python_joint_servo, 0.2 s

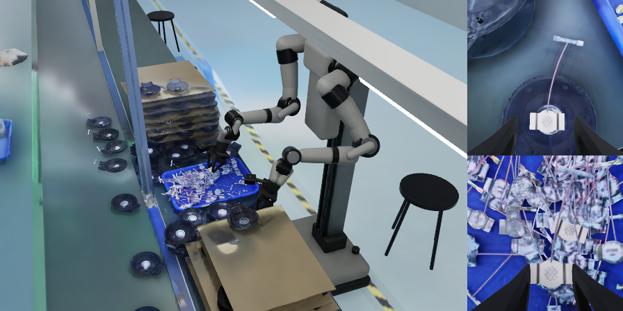R joints 12 -15 -15 -103 -20 73 -2, 526 -38 65, 43 8 -90, 16 -99 -1, 38. L joints 24 43 3 -132 7 63 -26, 418 248 59, 41 -19 -89, -45 -89 -1, 50. Torso joints 709. Base. Camera 969 1531 1245, -27 -78 -56, -94 33 0
right.servo_j([0.216, -0.253, -0.268, -1.794, -0.342, 1.275, -0.028])
right.gripper.move(0.038)
left.servo_j([0.424, 0.742, 0.053, -2.300, 0.129, 1.099, -0.446])
left.gripper.move(0.050)
torso.move(0.709)
base.move(0.000, 0.000, 0.000)

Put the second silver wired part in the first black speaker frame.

right.servo_j([0.216, -0.253, -0.268, -1.794, -0.342, 1.276, -0.028])
right.gripper.move(0.000)
left.servo_j([0.424, 0.742, 0.053, -2.300, 0.133, 1.103, -0.446])
base.move(0.000, 0.000, 0.001)
